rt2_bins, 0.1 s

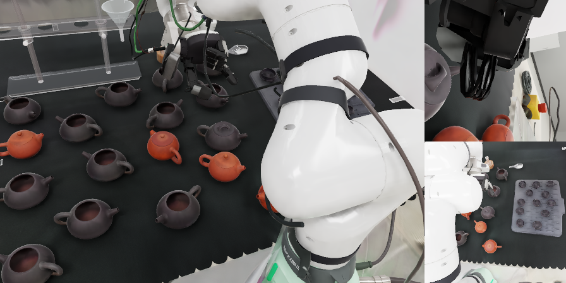R 484 -11 137, -76 -33 -55, 40 -92 0, 67, tips -11 -85 261, -13 10 267, -38 -48 187, -55 -49 184, -73 -50 175. Camera -247 307 724, 66 -27 -70, -35 -94 4

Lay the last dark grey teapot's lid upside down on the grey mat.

0 119 130 118 126 131 128 59 128 128 128 128 128 128 128 128 128 128 128 128 128 128 128
